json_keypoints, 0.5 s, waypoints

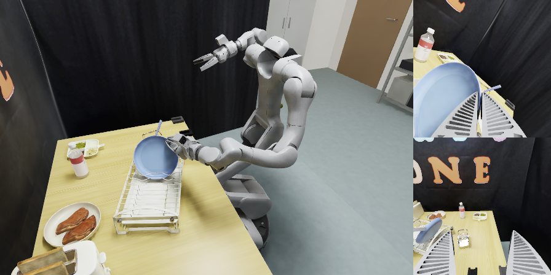R 271 -339 422, 94 -1 -35, -1 -100 -1, 119. L 549 33 205, 36 -90 -24, -73 -44 53, 6. Camera 713 1018 893, -28 -78 -56, -94 34 0
{"right": {"points": [158.7, -337.9, 464.1, 271.9, -269.5, 422.4, 269.9, -408.6, 421.1]}, "left": {"points": [505.4, 141.1, 233.4, 539.7, 27.5, 211.5, 558.5, 38.6, 198.1]}}

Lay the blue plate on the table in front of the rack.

{"right": {"points": [158.7, -337.9, 464.1, 271.9, -269.7, 422.4, 269.9, -408.5, 421.1]}, "left": {"points": [534.3, 216.0, 220.4, 571.6, 106.6, 254.1, 583.4, 107.5, 238.0]}}
